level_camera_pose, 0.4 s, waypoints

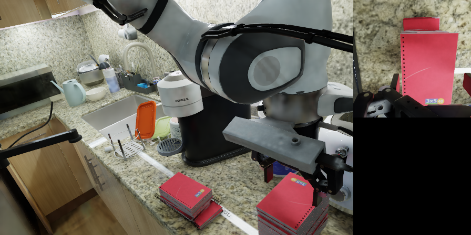R 147 355 335, -1 100 0, -62 0 79, 88. Camera 498, -9 43 90, 98 20 0
R537589334499600500438500579088

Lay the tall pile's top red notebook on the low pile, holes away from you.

R538592334500600500438500578088
